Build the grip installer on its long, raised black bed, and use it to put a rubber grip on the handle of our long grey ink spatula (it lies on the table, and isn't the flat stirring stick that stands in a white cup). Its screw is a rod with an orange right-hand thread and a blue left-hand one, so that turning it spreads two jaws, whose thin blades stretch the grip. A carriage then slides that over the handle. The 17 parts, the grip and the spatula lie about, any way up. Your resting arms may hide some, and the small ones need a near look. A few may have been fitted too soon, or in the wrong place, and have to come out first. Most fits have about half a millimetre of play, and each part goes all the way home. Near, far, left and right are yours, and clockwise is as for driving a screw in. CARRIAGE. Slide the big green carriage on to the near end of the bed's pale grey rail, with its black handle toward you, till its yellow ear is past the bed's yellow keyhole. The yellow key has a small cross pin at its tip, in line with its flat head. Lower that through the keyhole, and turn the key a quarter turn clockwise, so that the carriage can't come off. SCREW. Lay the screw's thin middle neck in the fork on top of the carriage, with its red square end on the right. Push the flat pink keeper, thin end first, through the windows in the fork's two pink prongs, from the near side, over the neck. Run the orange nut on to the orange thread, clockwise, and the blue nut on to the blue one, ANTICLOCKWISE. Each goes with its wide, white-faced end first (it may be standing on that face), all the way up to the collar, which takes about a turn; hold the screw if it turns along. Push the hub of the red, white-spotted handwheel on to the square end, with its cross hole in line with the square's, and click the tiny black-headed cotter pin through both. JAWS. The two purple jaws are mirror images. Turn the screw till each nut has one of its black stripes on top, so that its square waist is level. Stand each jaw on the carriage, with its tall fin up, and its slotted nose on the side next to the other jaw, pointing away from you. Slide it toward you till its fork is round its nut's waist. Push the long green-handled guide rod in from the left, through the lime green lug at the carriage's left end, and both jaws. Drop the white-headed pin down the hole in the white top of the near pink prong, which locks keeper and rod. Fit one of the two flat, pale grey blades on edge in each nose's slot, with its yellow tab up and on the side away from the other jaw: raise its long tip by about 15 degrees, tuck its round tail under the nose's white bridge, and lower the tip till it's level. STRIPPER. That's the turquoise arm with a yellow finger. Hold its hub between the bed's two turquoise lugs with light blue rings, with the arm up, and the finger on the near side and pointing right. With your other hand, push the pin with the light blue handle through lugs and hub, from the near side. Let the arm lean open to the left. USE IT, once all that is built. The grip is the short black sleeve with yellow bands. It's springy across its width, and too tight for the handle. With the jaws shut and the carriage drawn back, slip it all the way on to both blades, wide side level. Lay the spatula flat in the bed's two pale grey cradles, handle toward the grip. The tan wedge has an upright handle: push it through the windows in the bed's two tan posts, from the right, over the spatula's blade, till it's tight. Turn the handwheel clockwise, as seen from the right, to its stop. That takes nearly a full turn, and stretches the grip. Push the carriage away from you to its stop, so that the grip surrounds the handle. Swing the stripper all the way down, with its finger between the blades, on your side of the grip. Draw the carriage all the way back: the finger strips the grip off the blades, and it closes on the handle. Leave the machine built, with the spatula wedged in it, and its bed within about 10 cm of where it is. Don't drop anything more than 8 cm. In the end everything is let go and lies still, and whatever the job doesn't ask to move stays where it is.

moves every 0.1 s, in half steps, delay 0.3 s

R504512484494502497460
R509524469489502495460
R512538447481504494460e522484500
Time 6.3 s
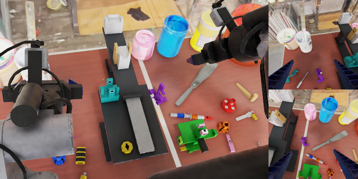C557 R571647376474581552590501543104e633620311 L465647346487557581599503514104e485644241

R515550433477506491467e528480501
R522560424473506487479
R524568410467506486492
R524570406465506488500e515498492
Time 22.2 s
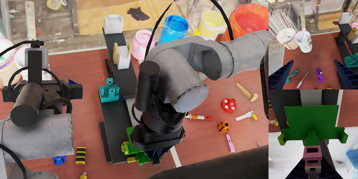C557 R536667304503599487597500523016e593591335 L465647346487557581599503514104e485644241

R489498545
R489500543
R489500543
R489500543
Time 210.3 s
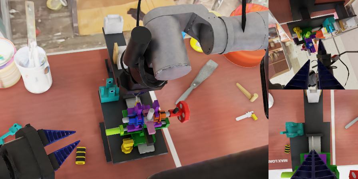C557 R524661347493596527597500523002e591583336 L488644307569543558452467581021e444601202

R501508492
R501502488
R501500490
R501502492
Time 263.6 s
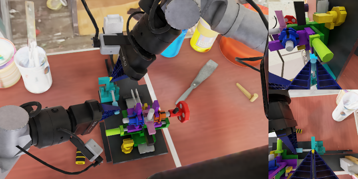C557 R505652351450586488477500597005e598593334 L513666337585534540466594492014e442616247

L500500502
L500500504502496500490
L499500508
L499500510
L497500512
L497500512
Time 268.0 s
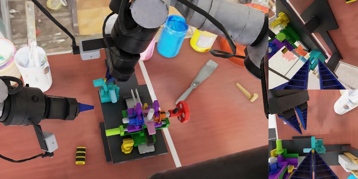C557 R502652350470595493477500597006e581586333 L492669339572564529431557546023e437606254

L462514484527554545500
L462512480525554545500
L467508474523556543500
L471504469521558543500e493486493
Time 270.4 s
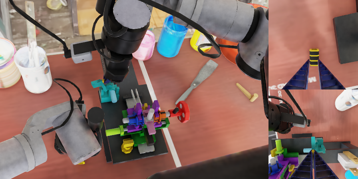C557 R501653350477597495477500597005e575582331 L486705321499597526600500504023e443610265

hold
R500500500500500500525 L498500500500500500526
R500500500500500500525 L498500500500500500526
R500500502500500500518 L498500500500500500515
hold
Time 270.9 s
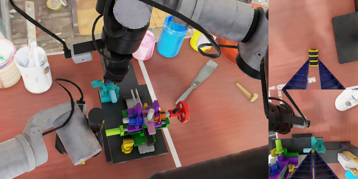C557 R501653350477597495477500597008e575582331 L486705322499597526600500503029e443610265

hold
hold
hold
hold
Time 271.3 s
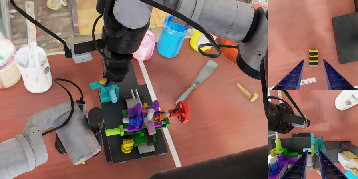C557 R502653350477597495478500597028e575582331 L486705322499597526600500503049e443610265

hold
R500490500
R502482500
R508466501 L500506502
R512452503 L500512504
R516468504498520498500 L504516504
R522490500496542496500 L504518504
R532512500495558491500 L501524506
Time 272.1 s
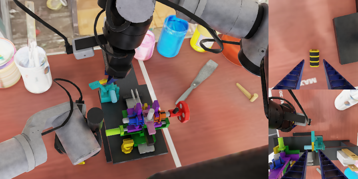C557 R503649350478597495478500597028e576580331 L486705322499597526600500503049e443610265

R536524500493568489500 L501532508
R538528500493570489500 L501528506
R538526500493570489500 L502522504
R538528498493570487500 L502516504
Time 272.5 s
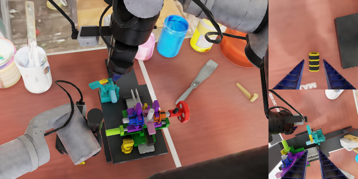C557 R507645350480598498506503600028e579578332 L486709323499597526600500503049e445612266

R538528498493570487500 L502512502
R538528500493572489500 L502506500
R538526500493572489500
R534524500495564489500
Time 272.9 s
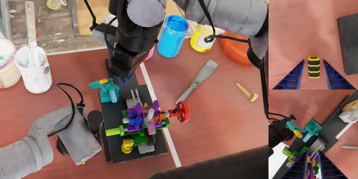C557 R514651350488599502558506582028e581580333 L486714324499597526600500503049e447614266

R532524500495558489500
R522538502497538494500
R512550501498518498500
R506546499498506498500
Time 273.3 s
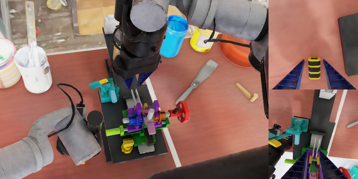C557 R522656350497600501593502537028e583583333 L486714324499597526600500503049e447614266

R502534498
R500518502
R502506500
hold
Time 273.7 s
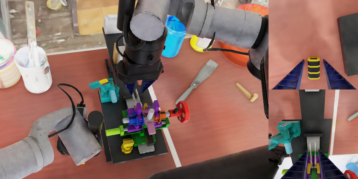C557 R524664350500600499597500524028e583587333 L486714324499597526600500503049e447614267

hold
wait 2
R500502500500502500483 L500500500500500502460
R500502502500502500483 L500500500500500502460
R500502502500500500490 L500500502500502500465
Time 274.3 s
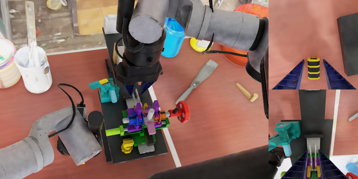C557 R524666350500600499597500524028e583588333 L486714324499597526600500503049e447615267

L498498502500500500474
L498498502500500500474
L498500502500500500474
hold
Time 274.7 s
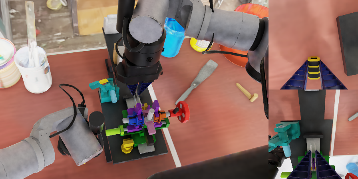C557 R524666350500600499597500524013e583588333 L487715324499597526600500502028e447615267

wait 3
R500500500500500500512 L500476500
R500500500500500500512 L500454500
R500500500500500500507 L468452502
L438460497500498500490
R500490500 L457428509500494502490
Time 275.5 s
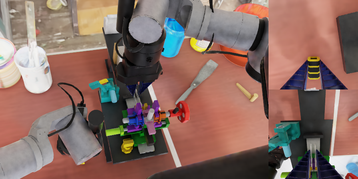C557 R524666350500600499597500524020e583588333 L486712324499597525600500502028e446613266

R500482500 L504392523502494500490
R502464498 L536372536504496498490e496468522
R504450498500502502500 L541372533502494500490e505474531
R534448502492510521500 L550372536502494498490
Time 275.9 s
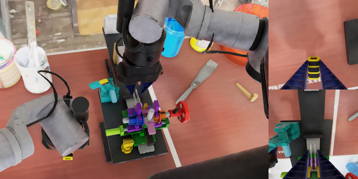C557 R525665350500600499597500524023e583588333 L478699324498597524600501505028e440604265

R566450503484518536500 L548370535
R598450505479526546500e703506500 L547372533502496500490
R603442497476528556500 L546372535502494500490
R614442504476530556500 L558392555502496500490
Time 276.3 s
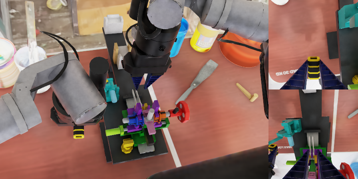C557 R529656350490599495598511518023e595585334 L486673330497597524599501510028e441597273

R612442502476530554500 L567412572504494500490
R604448505479530548500 L577458591502494498490
R596454506479528544500 L577494607500494500490e598476575
R578464505482522536500 L565534608498492502490e604488564
